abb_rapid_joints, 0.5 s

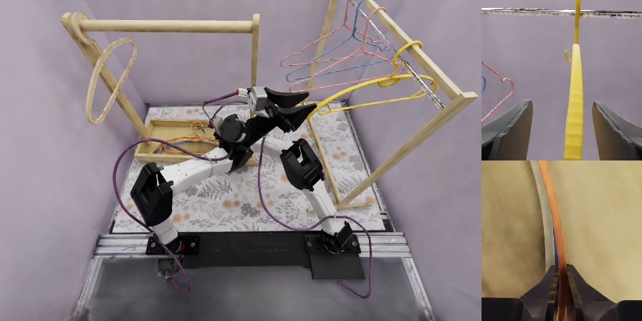R joints 42 138 107 -4 -11 -15, 459 137 54, 47 68 -57, 86 -49 12, 5. L joints -53 100 80 61 15 -18, 272 -138 479, 24 -74 63, -96 -26 6, 41. Camera -128 24 850, 52 2 -86, 0 -100 -2
T_ROB_R: MoveAbsJ [41.6,138.4,107.4,-4.2,-11.5,-15.5], vmax, fine, tool0;
T_ROB_R: g_MoveTo 5.4;
T_ROB_L: MoveAbsJ [-52.6,100.2,80.1,61.2,15.3,-17.7], vmax, fine, tool0;
T_ROB_L: g_MoveTo 41.3;

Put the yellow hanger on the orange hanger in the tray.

T_ROB_R: MoveAbsJ [41.7,137.0,107.8,-6.5,-11.2,-15.4], vmax, fine, tool0;
T_ROB_R: g_MoveTo 23.9;
T_ROB_L: MoveAbsJ [-52.5,100.0,80.0,61.3,15.6,-17.8], vmax, fine, tool0;
